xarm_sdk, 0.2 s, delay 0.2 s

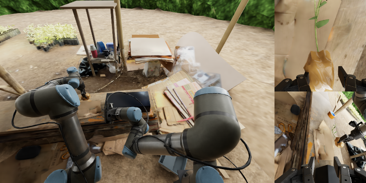R 389 209 232, 39 75 -53, 76 5 64, 45. L 695 491 83, -1 0 -100, 92 39 -1, 60. Camera -57 -26 904, 70 0 -71, -1 -100 -1
right.set_servo_cartesian([388.9, 208.7, 232.3, 129.4, -33.8, 128.0])
right.set_gripper_position(434)
left.set_servo_cartesian([695.0, 491.0, 83.1, -179.7, -0.4, 113.2])
left.set_gripper_position(584)

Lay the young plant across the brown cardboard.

right.set_servo_cartesian([388.9, 208.8, 232.2, 129.4, -33.7, 128.0])
right.set_gripper_position(437)
left.set_servo_cartesian([667.6, 516.6, 81.1, -179.9, 0.0, 146.7])
left.set_gripper_position(200)
